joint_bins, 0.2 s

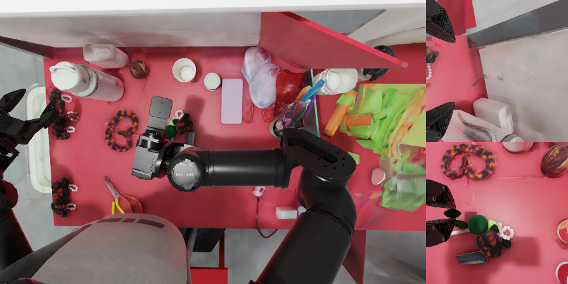R joints -46 -38 92 -128 -130 -15 -78, 226 -2 94, 4 17 -99, -24 -96 -17, 15. L joints 30 7 24 -131 -2 41 -38, 375 334 125, 78 -22 -58, -27 -96 0, 92. Camera 296 -203 848, -10 4 -99, -1 -100 -4

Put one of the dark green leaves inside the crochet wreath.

122 131 134 128 125 123 129 0 128 128 128 128 128 128 128 255
